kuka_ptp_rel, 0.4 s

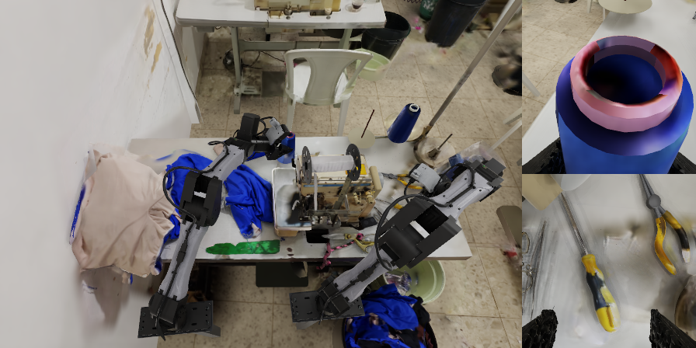R joints -60 114 99 -67 -23 -98, 263 -545 140, 40 7 -91, 59 -78 20, 60. L joints -26 153 129 -12 45 27, 539 -173 83, 19 -88 -43, -97 -22 2, 48. Camera -101 -34 946, 52 -3 -85, -9 -100 -2

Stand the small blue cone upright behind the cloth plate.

R: PTP_REL {A1 -0.30, A2 0.36, A3 -2.39, A4 1.94, A5 1.01, A6 -3.74}
R: GRIP(54.6)
L: PTP_REL {A1 0.00, A2 0.00, A3 0.21, A4 -0.41, A5 -0.22, A6 0.02}
L: GRIP(4.1)
